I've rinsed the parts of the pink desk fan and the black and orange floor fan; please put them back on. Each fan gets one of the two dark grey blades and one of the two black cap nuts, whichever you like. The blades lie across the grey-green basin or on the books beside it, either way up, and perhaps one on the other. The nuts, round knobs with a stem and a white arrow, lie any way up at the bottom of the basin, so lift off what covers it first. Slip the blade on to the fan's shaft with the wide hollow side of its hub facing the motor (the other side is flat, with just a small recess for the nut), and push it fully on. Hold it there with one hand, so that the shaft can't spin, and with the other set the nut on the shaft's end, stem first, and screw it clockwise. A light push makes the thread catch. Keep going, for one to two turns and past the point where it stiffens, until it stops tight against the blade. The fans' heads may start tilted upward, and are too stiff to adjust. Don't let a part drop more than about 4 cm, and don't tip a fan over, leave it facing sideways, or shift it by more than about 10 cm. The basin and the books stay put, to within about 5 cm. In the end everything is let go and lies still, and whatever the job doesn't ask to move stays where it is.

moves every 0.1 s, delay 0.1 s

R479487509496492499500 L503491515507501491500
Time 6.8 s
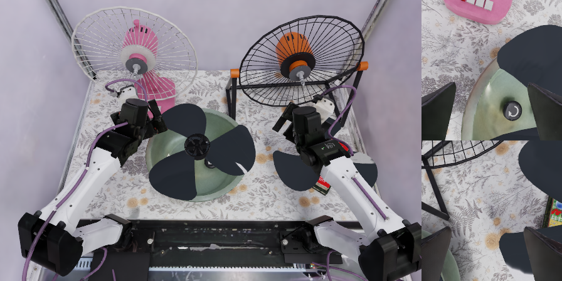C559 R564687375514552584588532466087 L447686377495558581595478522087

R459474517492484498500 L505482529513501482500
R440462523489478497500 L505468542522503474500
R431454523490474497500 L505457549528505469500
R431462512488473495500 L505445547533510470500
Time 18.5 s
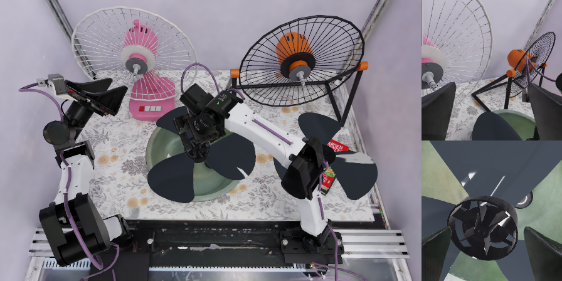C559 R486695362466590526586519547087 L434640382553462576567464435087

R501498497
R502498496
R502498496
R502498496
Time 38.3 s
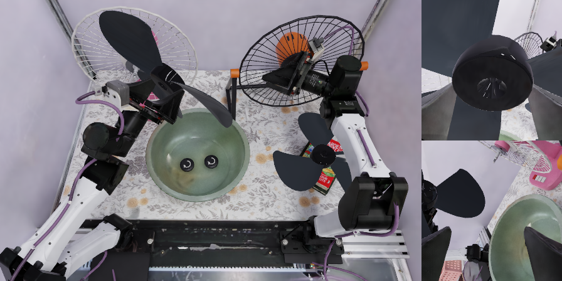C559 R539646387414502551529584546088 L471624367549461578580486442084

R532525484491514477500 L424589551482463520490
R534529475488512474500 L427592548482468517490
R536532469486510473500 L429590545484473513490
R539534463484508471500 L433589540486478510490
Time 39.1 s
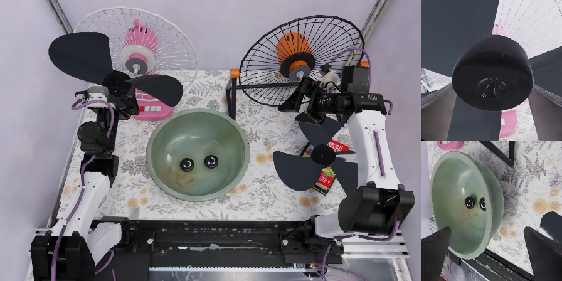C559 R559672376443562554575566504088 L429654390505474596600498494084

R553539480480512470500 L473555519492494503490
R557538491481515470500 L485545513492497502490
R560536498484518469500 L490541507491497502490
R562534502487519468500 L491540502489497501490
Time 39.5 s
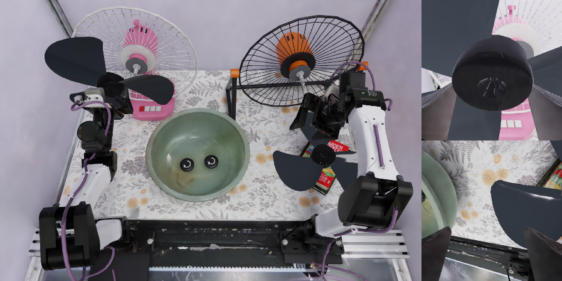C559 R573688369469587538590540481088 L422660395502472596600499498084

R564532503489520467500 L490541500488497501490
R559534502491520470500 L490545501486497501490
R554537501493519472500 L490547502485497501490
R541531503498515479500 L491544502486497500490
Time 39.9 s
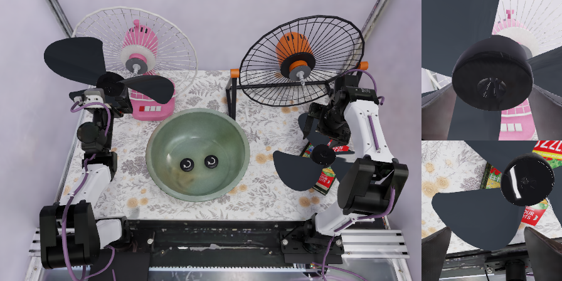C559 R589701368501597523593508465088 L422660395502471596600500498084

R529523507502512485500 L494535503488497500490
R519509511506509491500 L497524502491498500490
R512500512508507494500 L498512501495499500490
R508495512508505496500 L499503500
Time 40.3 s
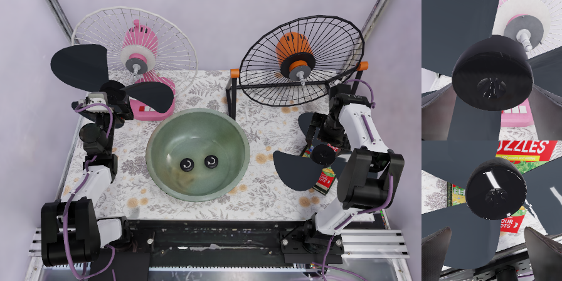C559 R596710366516598515591492459088 L421670395501482598600501499084

R505494510508505498500
R504494509507505499500 L499497500
R503494508507504499500 L499496500
R503494506506504499500 L499496500
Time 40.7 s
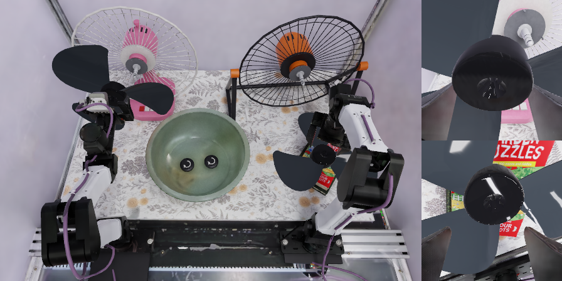C559 R597710367518597517590491457088 L421671395501483599600501499084

R502494504505503499500 L500497500
R501494503504502499500 L500496500
R501494502503501499500 L500496500
R500496500 L500496500
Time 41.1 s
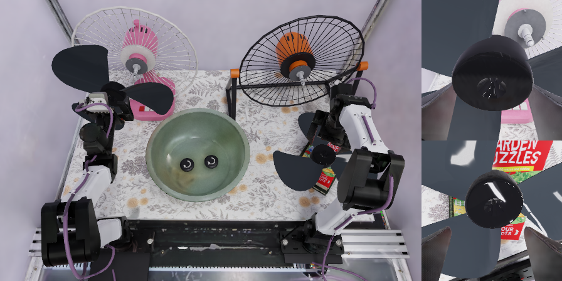C559 R598710369519596520588492454088 L420671395501483599600501500084

L500497500
L500496500
L500497500
L500497500
L500497500
L500497500
L500497500
L500497500
L500497500
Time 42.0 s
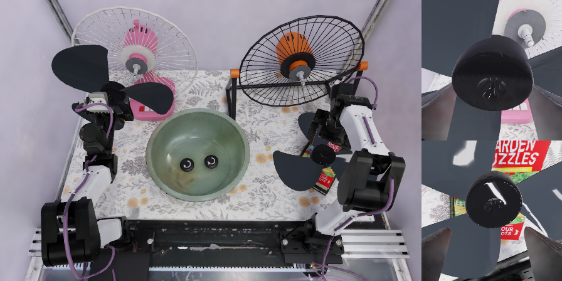C559 R598709369520596522588492453088 L420671395501483599600501500084

L500498500
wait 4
L514499506501500500490
L527500512502500500490
L536500518503500500490
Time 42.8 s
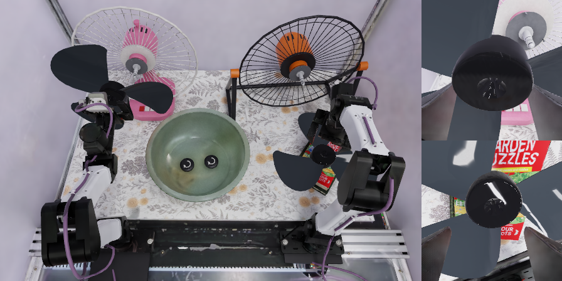C559 R598709369520596522588492453088 L421670395499482598600500501084

L539500521
L525496522504499501490
L515491522505497501490
L507489522505497501490
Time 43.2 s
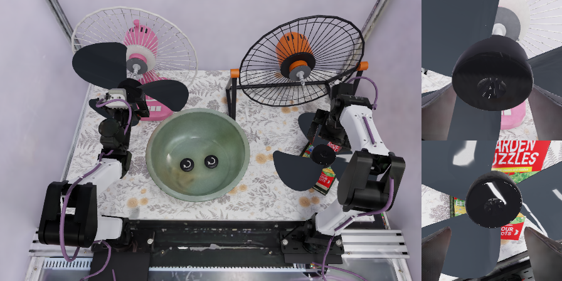C559 R598709369520596522588492453088 L433673401502482598600500498084

L505491522503498501490
L504492517
L504494513
L504496507
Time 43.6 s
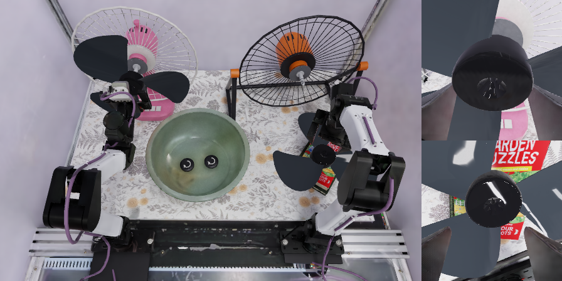C559 R598709369520596521588492453088 L433672407499480598600500501084

L504497505
L504498503
L504498503
L504499503
L504499503
L504499503
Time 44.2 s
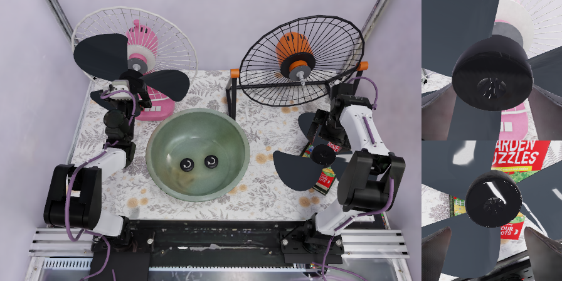C559 R598709369520596521588492453088 L433671408499479598600500501084

L504499501
L503499500
L503500500
hold
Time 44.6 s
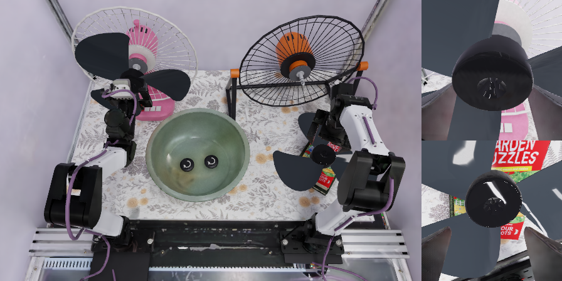C559 R598709369520596521588492453088 L434671409500479598600501500084

L501500501
L500500503
L500500504
L500501505
L500501505
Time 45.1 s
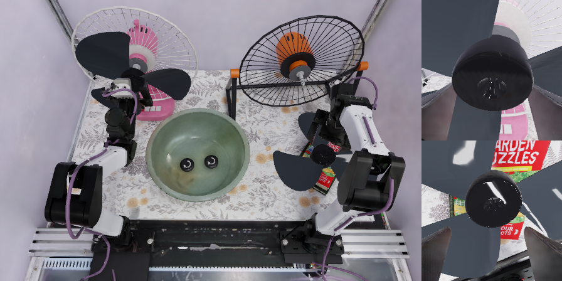C559 R598709369520596521588492453088 L434671410500479598600501500084

L499501505
L499500507
L499501508
L498501508
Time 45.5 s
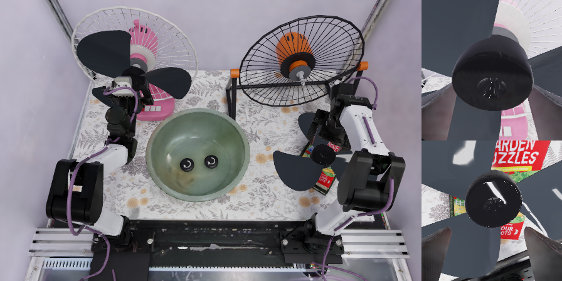C559 R598709369520596521588492453088 L435671411501479598600501500084

L497501509
L497500508
L497500508
L496500508
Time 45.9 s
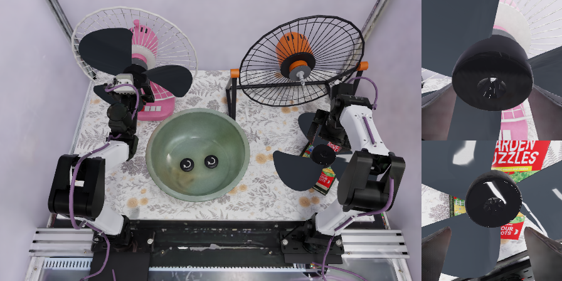C559 R598709369520596521588492453088 L435671414501479598600501499084

L496500509
L496500508
L497500509
L498500509
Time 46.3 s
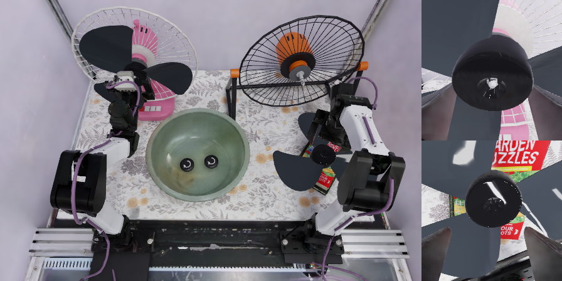C559 R598709369520596521588492453088 L435671417500479598600501500084

L498500508
L499501509
L498501509
L498501508
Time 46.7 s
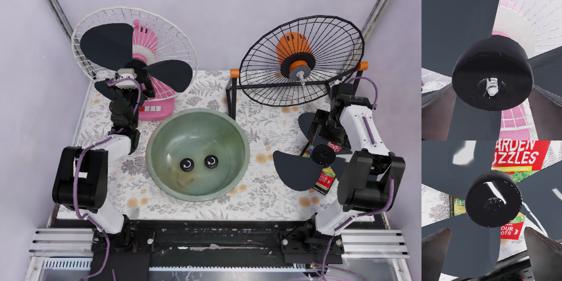C559 R598709369520596521588492453088 L435671419499479598600501501084

L499501508
L499501508
L500500500500500500490
hold
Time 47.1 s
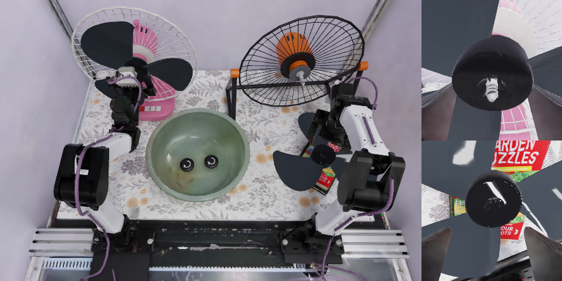C559 R598709369520596521588492453088 L435671421499479598600501501084

L499500499
L497500498
L497500498
R501503500 L497500499
R501506499 L497500498
R501507499 L497500499
R502508501 L497500498
R503507504 L497500499
R503506504 L497500499
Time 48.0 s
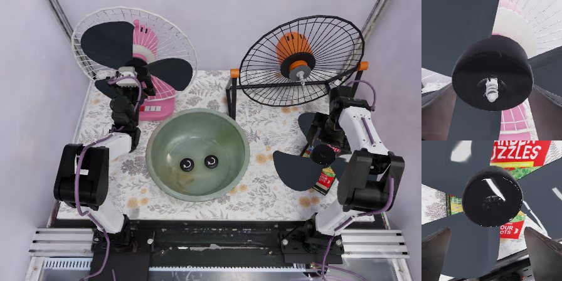C559 R597712367519596519588491454088 L435671421499479598600501501084

R503506504503499499500 L497500499
R504506504503500498500 L497500499
R504505505503500498500 L497500499
R505505505503500498500 L498500498
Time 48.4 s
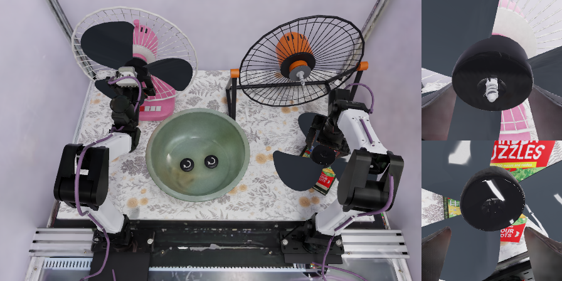C559 R597714366519596518588491454088 L435671421499479598600501501084

R505505505503500498500 L499500498
R504505505503500499500
R504506505
R504506505503500499500
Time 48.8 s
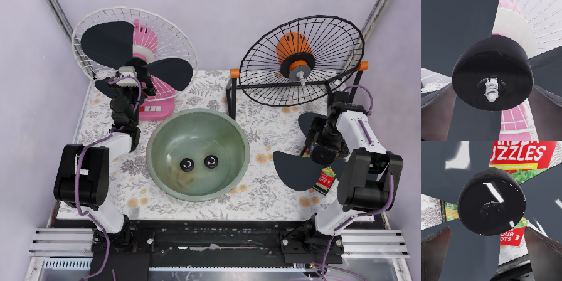C559 R598716366520596518588490454088 L435671421499479598600501501084

R504506505
R504507505
R504507506
R504506505
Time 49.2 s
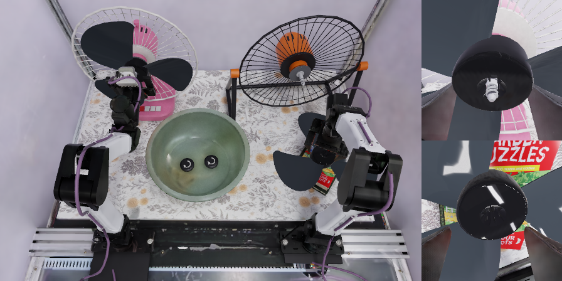C559 R598719366520596519588490454088 L435671421499479598600501501084

R507504504
R509503503
R509502502
R509502501
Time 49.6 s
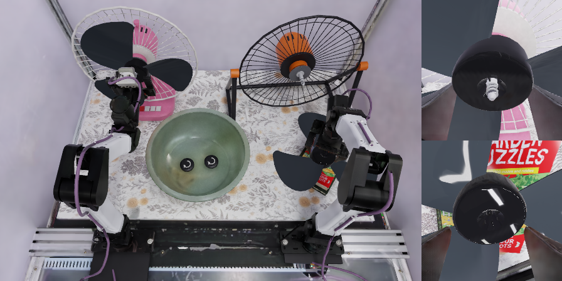C559 R599720365521596519588490454088 L435671420499479598600501501084

R509502501
R508500502
R507500503
R505501504
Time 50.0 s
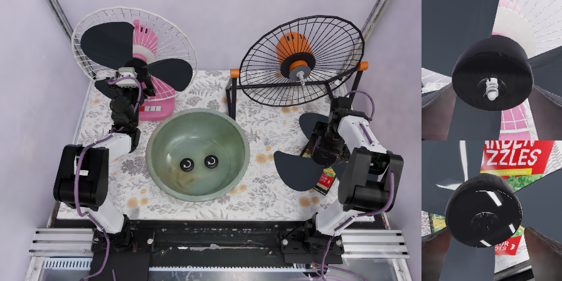C559 R601721364521596518588490453088 L435671420499479598600501501084

R503504504503499501500
R503506504504499503500
R502505505504499503500
R501503505506500506500
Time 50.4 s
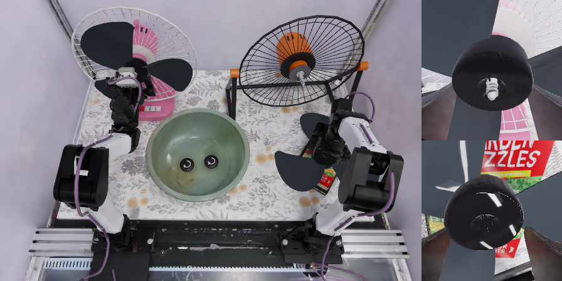C559 R602722364520596519588490454088 L435671420499479598600501501084

R500502507507499508500
R499502507509499511500
R499501507510499512500
R498499508509499510500
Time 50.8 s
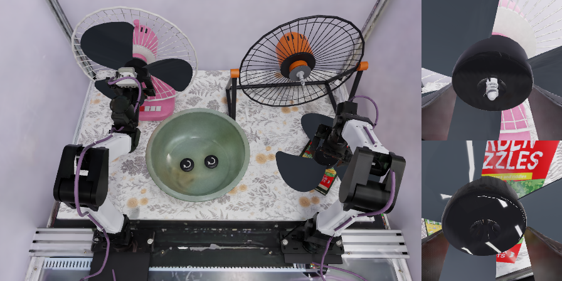C559 R602725363514597521588498452088 L435671420499479598600501501084

R497496509508498506500
R497495510506498504500
R497495509506498502500
R498495508505498502500
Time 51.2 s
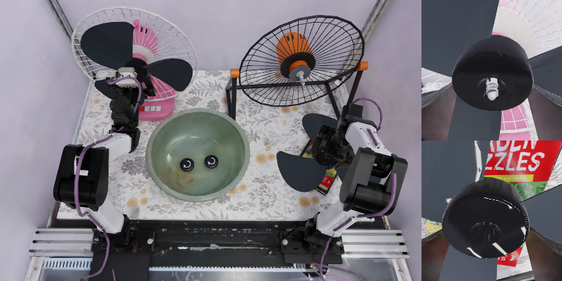C559 R603725363510597523588503452088 L435671420499479598600501501084

R498495508505498502500
R498495507505499502500
R499496505503499501500
R500497504
